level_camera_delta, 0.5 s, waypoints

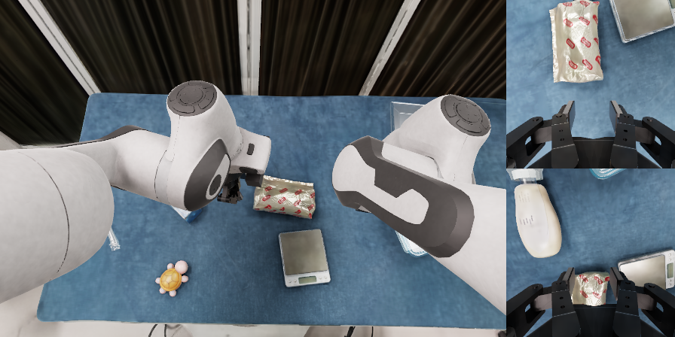R 219 717 245, -16 99 2, -14 0 -99, 42. L -29 734 265, 16 99 -3, -21 0 -98, 42. Camera 856, 0 92 38, 100 0 0

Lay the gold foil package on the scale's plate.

R473549500501503503499 L509534516498495497500
